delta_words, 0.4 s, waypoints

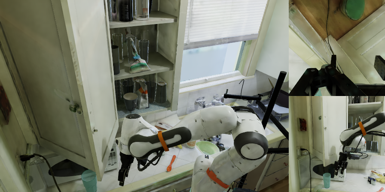R -102 871 636, -15 96 -24, -22 -27 -94, 65. Camera 1154, 0 52 86, 100 0 0

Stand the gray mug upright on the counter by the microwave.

R right 24 up 76 away 160 tipaway 18 cw 12 tipleft 12 close 24
